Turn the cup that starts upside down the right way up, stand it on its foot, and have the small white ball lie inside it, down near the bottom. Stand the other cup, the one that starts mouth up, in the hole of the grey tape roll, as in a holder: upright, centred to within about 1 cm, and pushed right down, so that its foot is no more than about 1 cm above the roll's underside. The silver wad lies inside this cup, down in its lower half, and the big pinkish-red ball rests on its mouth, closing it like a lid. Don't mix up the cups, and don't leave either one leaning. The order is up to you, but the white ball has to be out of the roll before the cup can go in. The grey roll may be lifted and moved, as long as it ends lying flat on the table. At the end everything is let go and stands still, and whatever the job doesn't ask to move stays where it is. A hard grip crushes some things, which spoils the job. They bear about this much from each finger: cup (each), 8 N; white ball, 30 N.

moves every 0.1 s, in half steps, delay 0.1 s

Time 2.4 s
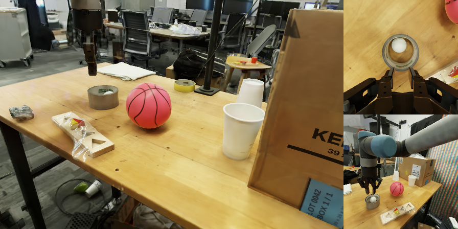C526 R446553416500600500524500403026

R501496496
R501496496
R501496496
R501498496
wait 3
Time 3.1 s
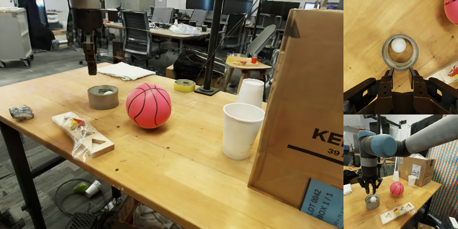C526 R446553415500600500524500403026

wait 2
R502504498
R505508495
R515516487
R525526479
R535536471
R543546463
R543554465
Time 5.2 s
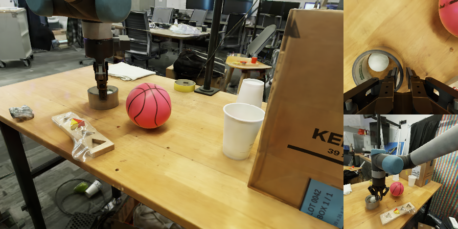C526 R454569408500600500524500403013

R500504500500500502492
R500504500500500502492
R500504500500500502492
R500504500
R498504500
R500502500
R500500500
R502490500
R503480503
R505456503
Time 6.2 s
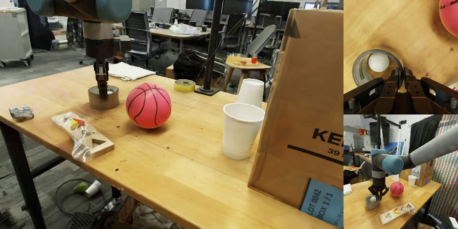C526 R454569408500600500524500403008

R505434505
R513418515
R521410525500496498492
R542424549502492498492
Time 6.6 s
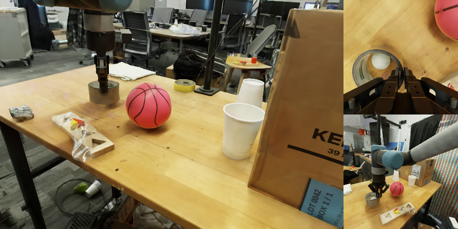C526 R455563408499600499524499403008

R560440571502488498492
R582466599502484498492
R599488621500482500492
R601508622500482500492
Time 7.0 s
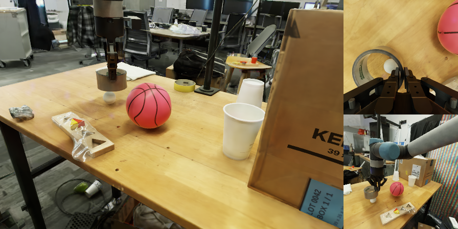C526 R462556416500600500529500404008

R598524619500482500492
R579542594500486500492
R562556572500490500492
R539562546500494500492
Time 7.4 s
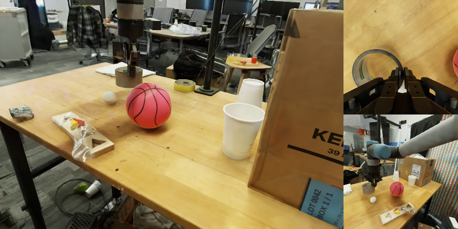C526 R473559429500600500535500406008

R524564528
R512554517
R508542510
R503530505
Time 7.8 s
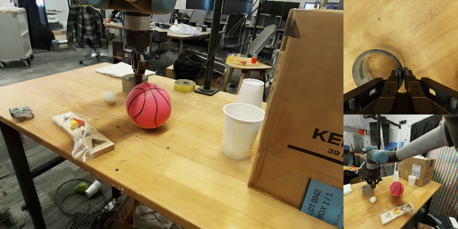C526 R476566434500600500537500407008

R502520502
R500512502500500500518
R500508500500500500518
R500504500500500500518
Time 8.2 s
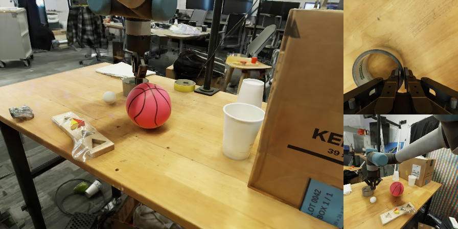C526 R477569434500600500537500407008

R500504500500500500518
R500504500500500500515
hold
hold
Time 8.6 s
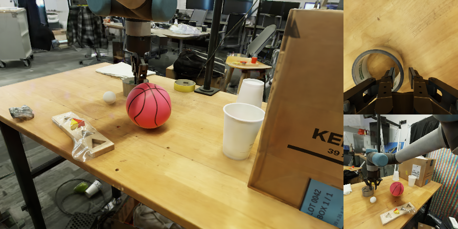C526 R477570434500600500537500407026

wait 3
R500492500
R500486500
R500466500
R502444500
R506412493489496495500
R511386488479494491500
R519362470457486482500
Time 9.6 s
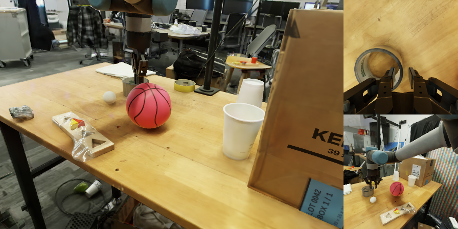C526 R477565434500600498537498407026

R524344456440480474500
R531334437420468465500
R536328422403460457500
R542332415394450451500
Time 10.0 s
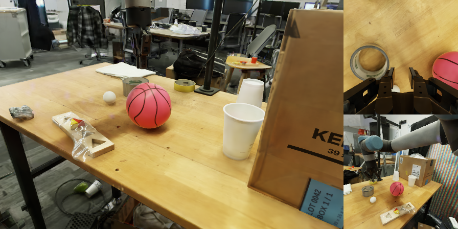C526 R480549429510596476543474413026

R547338412389442446500
R550352415390436444500
R553364420392430444500
R554380426396426445500
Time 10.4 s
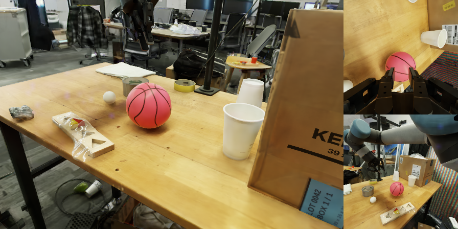C526 R486530417538572442548431446026

R554394432399424446500
R552412436405420450500
R551426438408418454500
R549442437415416460500
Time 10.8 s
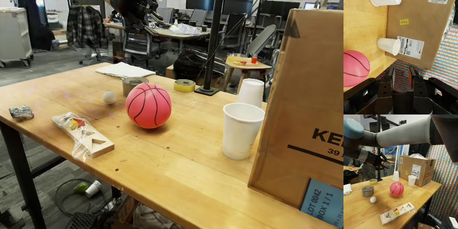C526 R493518407569532436539408496026

R545456436422416464500
R544472434444418467500
R542484432464418469500
R541500429502426474540
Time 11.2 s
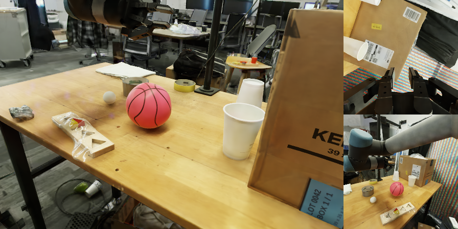C526 R500512399591500458517409537026

R539510429533432481540
R539520427562442490540
R540526425583448496540
R540534423599456506540
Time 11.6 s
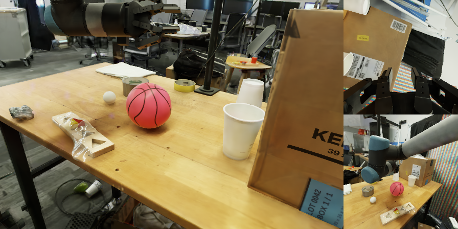C526 R505513391599493485498405532042

R541540421608462512536
R543554422614468522522
R543564422617474529519
R543580422621482536515
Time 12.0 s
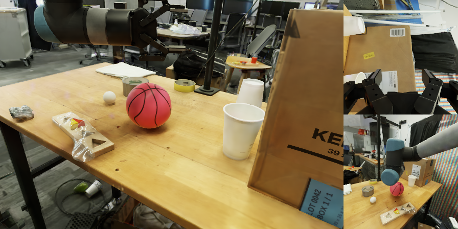C526 R510518382600499501499401489075

R541592421622488542505
R541610421627498545500
R541624419629504548500
R541640421633516545500
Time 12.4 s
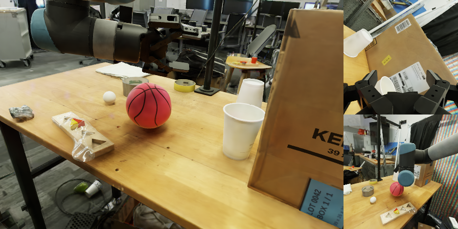C526 R516529373599513510516419443085

R541654421634524543500
R535650428623530534500
R532644433613532526500
R524616448588528518500
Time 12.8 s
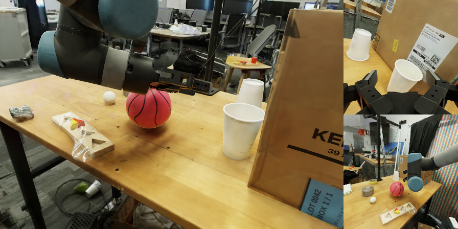C526 R521547363596524513521464409085

R518592459569524512500
R510560474544516506500
R506536483526510504500
R502518490514506501500
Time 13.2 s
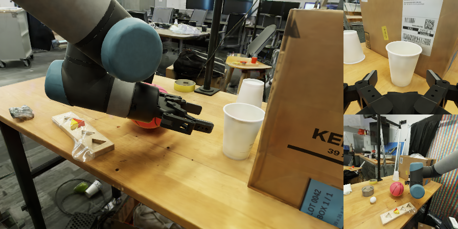C526 R523559358596526510512495401085

R501508496508502502500
hold
hold
hold
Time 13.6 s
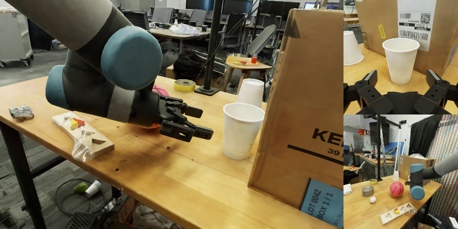C526 R524561357596526510510500401085

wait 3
R506502501
R512506501
R526516504
R537524507
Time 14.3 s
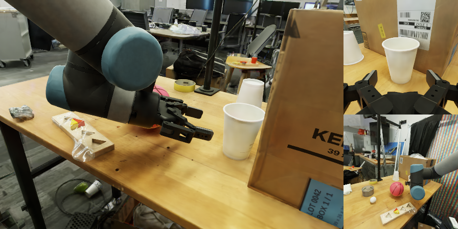C526 R524561357596527510510500401085

R554532508
R565536511
R572532510
R573528511
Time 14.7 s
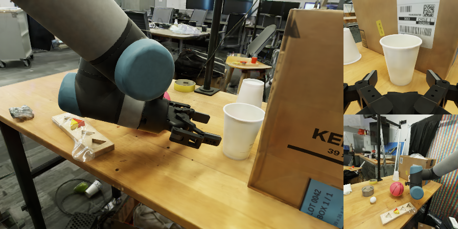C526 R529565358596527510510500401085

R575520511
R576516509
R570510510
R564508508
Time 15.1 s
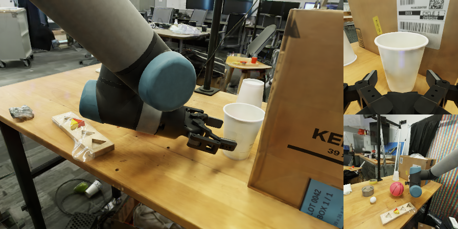C526 R538568359596527510510501401085

R552506508
R540504505
R528502504498500498495
R518500502498500498495
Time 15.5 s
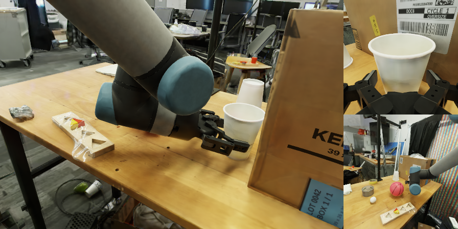C526 R544569360596527510510501401085

R512500503498500498495
R508500502
R506500501
R504498501
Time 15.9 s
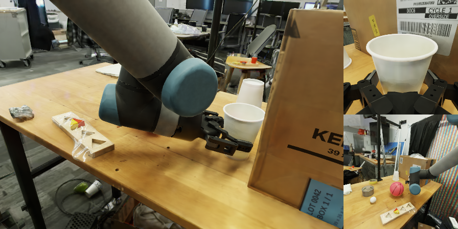C526 R545569360596526510510500401080

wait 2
R502496500
R500494500
R500486500
R500480500
R498462502
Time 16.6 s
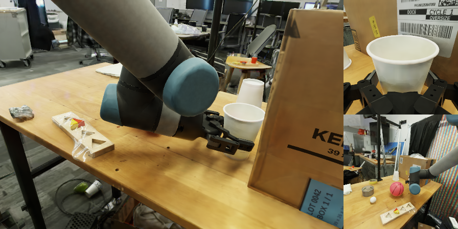C526 R546568360596526510511500401080

R498448502
R492430506
R490416510
R478402526
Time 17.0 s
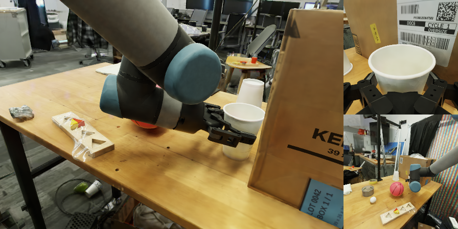C526 R546563360596526510510500401080

R466392539
R447392560502498500500
R433398577
R413410601502494500500
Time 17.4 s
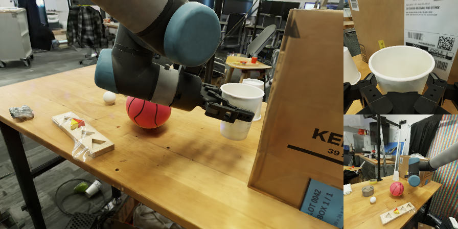C526 R543551364596526510510500401080

R396422622500494500500
R385440636500492500500
R379452645500492500500
R371468651500492500500
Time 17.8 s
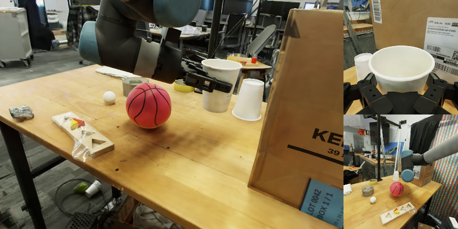C526 R532542378596526512513500401080

R366482656500490500500
R363492661500490500500
R360500665500490500500
R360504663500490500500
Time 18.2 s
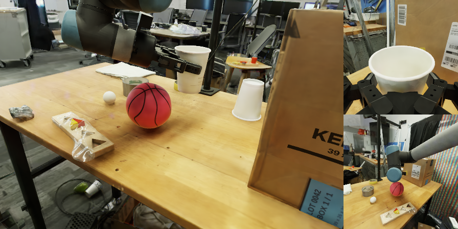C526 R517539396595526516516500401080

R363508659502490500500
R363510658502490500500
R366512656500490500500
R375516644500492500500
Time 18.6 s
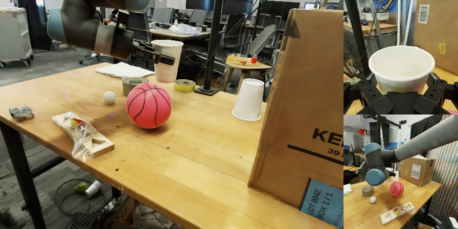C526 R501540416595526520520500402080

R383518633500494500500
R395522620
R406526608
R420526590
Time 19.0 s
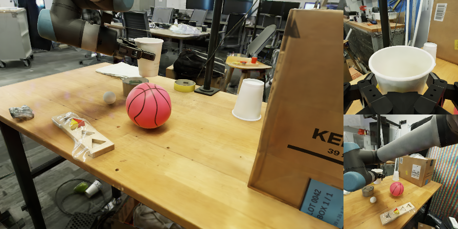C526 R488542432594526522523500403080

R432526575
R448522556
R460518542
R473512527
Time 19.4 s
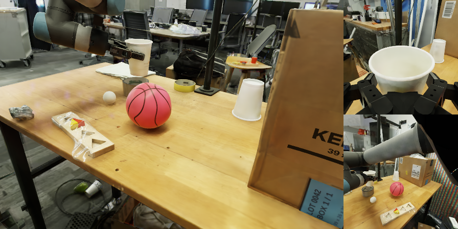C526 R479545442594526523523500403080

R482508516
R488504508
R493502505
R496502501
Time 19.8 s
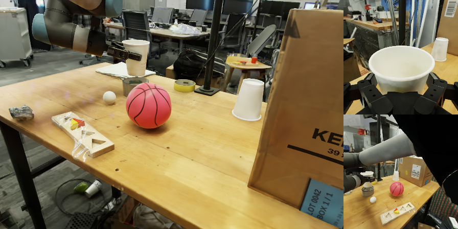C526 R477546445594526523523500403080

hold
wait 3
R500504498
R500510498
R500520498
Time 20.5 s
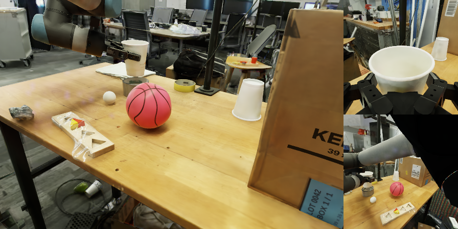C526 R477546445594526523523500403080

R500530498
R500546500
R502558500
R502568500
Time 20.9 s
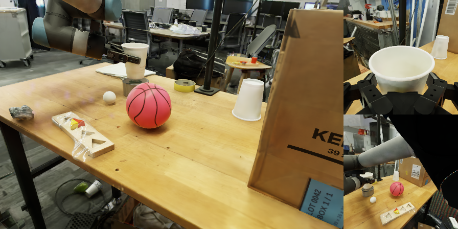C526 R477549445594526523523500403080

R502572500
R500570500
R500566498
R500554498
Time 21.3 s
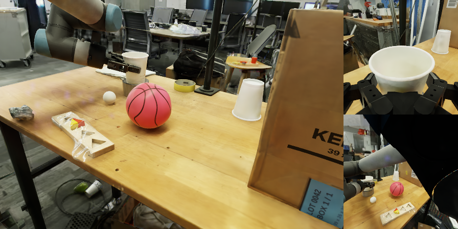C526 R477557445594526523523500403080

R500546498
R500534498
R500524500
R502516500500500500505
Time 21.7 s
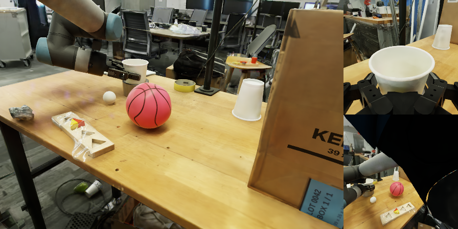C526 R477562445594526523523500403080

R502512500500500500505
R502508500500500500505
R500506500500500502505
R500504498
